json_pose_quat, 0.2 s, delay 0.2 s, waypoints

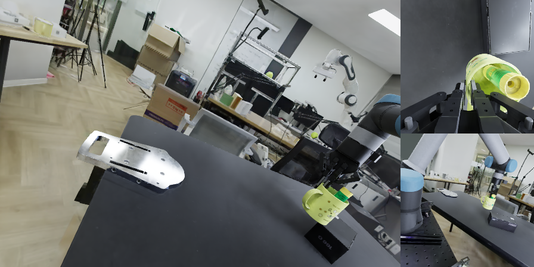R 626 87 193, 0 0 -100, -73 -69 0, 7. Camera 6 495 339, 94 2 -33, 18 -86 48
{"arm": {"position": [0.626, 0.087, 0.193], "rotation": [0.001, 0.918, -0.396, 0.000], "gripper": 0.007}}

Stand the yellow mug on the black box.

{"arm": {"position": [0.662, -0.010, 0.190], "rotation": [0.002, 0.917, -0.399, -0.002], "gripper": 0.000}}
